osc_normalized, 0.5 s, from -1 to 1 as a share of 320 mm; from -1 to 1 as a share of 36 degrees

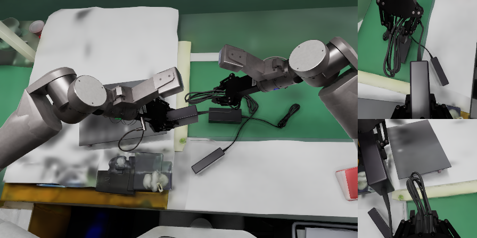R 438 -44 260, 9 70 -71, 99 -12 0, 29. L 356 80 287, 15 -55 -82, -97 -26 -1, 32. Camera 148 -1 832, 35 11 -93, 4 -99 -10

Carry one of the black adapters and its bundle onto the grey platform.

[-0.001, 0.078, -0.024, 0.000, 0.000, 0.000, 1.00, 0.005, 0.077, -0.029, -0.001, -0.005, -0.030, 1.00]
